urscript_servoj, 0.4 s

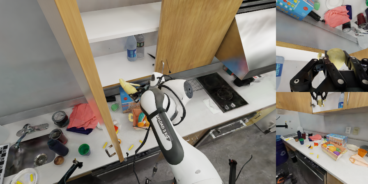R joints 5 -20 -4 -118 44 130 -65, 579 118 559, 54 56 -62, -73 69 -1, 39. Camera 91 159 1174, 62 -9 -78, -15 -99 0
servoj([0.0960, -0.3577, -0.0679, -2.0664, 0.7655, 2.2703, -1.1275])
rq_move(141)

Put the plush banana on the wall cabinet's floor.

servoj([0.1334, -0.0463, 0.0145, -1.6450, 0.6749, 2.2523, -0.9236])
rq_move(255)
